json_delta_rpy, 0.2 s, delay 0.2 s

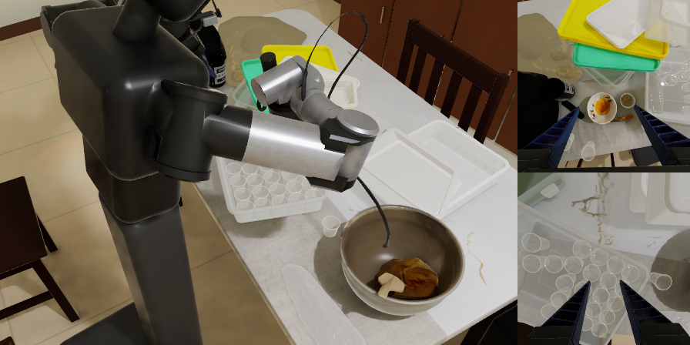R 336 -114 101, 26 -1 -97, 6 -100 2, 55. L 344 315 176, 54 -17 -82, -27 -96 1, 103. Camera -289 -807 978, 42 58 -70, 81 -59 -1

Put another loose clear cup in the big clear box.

{"right": {"position": {"x": -2.9, "y": -27.9, "z": 0.5}, "rotation": {"roll": -0.1, "pitch": -0.7, "yaw": -6.3}}}
